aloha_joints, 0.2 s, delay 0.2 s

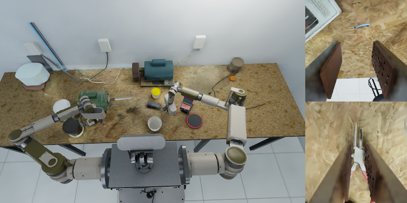R joints -18 69 -79 75 80 -48, 464 -169 28, 1 0 -100, 96 29 0, 15. L joints 13 32 -117 -83 86 -56, 376 368 93, -8 0 -100, -6 -100 0, 34. Camera -100 -39 1272, 47 0 -88, -3 -100 -2
[0.232, 0.560, -2.035, -1.442, 1.496, -0.975, 0.40, -0.306, 1.199, -1.370, 1.303, 1.403, -0.844, 0.18]

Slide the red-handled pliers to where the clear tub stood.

[0.232, 0.560, -2.035, -1.442, 1.496, -0.975, 0.40, -0.297, 1.239, -1.256, 1.325, 1.391, -1.072, 0.00]
